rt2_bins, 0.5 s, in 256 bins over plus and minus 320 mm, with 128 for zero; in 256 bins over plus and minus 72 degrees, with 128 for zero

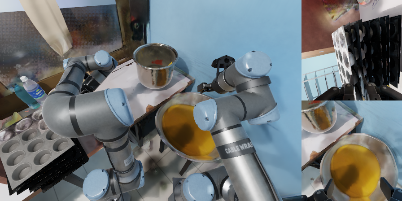R 372 -287 415, 49 -1 -87, -1 -100 1, 88. L 362 416 307, -70 60 -39, 19 -36 -91, 17. Camera -106 -22 911, 64 3 -77, 4 -100 0

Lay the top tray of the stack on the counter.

0 128 128 128 128 128 128 0 112 133 128 140 129 129 204
